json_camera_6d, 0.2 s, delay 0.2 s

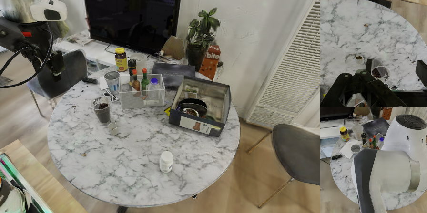R -338 -97 537, -15 69 71, -88 -42 22, 70. Camera 735, 3 -71 -70
{"arm": {"position": [-0.338, -0.097, 0.537], "rotation": [-0.453, 0.589, -0.669, -0.879, -0.422, 0.224], "gripper": 0.070}}

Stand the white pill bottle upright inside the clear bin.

{"arm": {"position": [-0.284, -0.058, 0.557], "rotation": [-0.427, 0.602, -0.675, -0.894, -0.393, 0.215], "gripper": 0.070}}
